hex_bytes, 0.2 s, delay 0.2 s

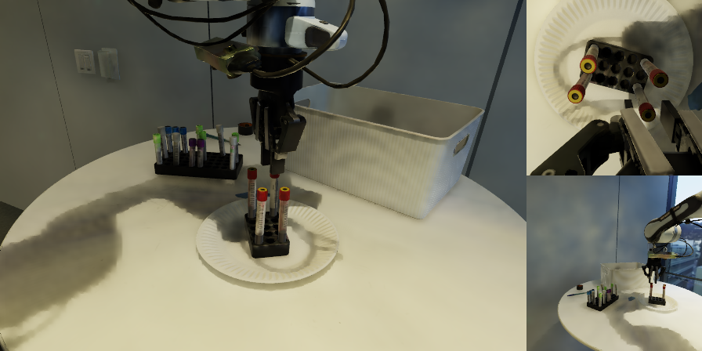R 20 222 507, -1 100 -1, -41 0 91, 30. Camera 346, 1 44 90, 100 -3 0

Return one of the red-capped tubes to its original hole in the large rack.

8037FC810802806800A70
